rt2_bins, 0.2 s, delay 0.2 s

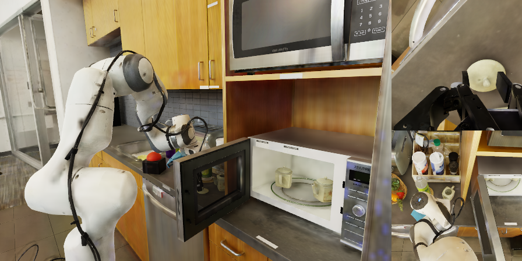R 587 141 30, 12 -20 -97, 85 53 0, 40. Camera -231 -559 504, 74 65 -19, 65 -76 -4

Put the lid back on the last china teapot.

0 128 128 128 127 127 128 255
